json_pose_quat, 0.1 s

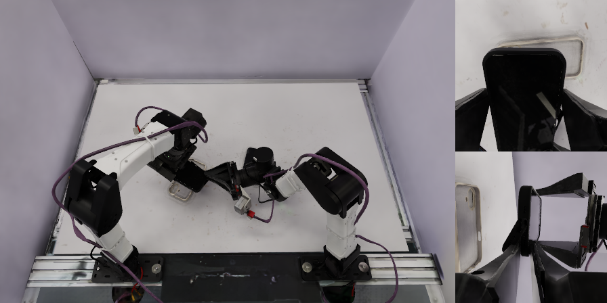R 253 66 121, -21 97 -11, 3 11 99, 10. L 285 169 132, 22 35 -91, 86 -51 1, 75. Camera -165 3 966, 52 1 -86, -1 -100 -1
{"right": {"position": [0.253, 0.066, 0.121], "rotation": [0.088, 0.060, -0.741, -0.663], "gripper": 0.010}, "left": {"position": [0.285, 0.169, 0.132], "rotation": [0.101, -0.849, -0.484, -0.187], "gripper": 0.075}}

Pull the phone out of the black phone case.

{"right": {"position": [0.254, 0.068, 0.156], "rotation": [0.083, 0.070, -0.733, -0.671], "gripper": 0.000}, "left": {"position": [0.285, 0.168, 0.132], "rotation": [0.096, -0.847, -0.487, -0.189], "gripper": 0.035}}
